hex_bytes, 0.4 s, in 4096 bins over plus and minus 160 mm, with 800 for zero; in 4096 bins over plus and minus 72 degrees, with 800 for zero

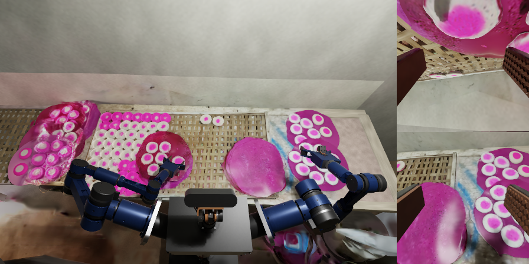R 540 998 503, -2 65 76, 100 7 -3, 75. L -129 1274 565, 25 66 71, -93 -4 37, 75. Camera 1352, 0 86 51, 100 0 0

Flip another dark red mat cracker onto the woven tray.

80080080080080080000E8878197D080480C8A0009
